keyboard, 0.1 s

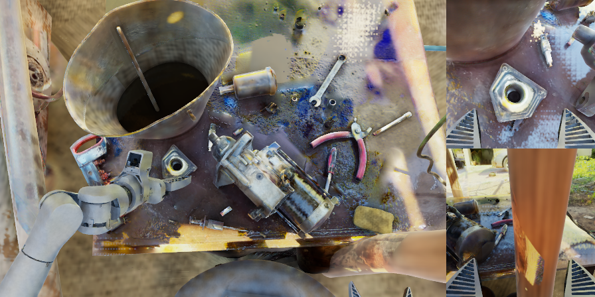R 341 990 -7, 8 35 93, 99 3 -10, 119. L -176 1063 293, 29 85 43, 95 -19 -26, 111. Camera 1132, -2 94 33, 100 2 0

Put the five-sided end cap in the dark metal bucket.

L> a3 r1 w8 i3 e3
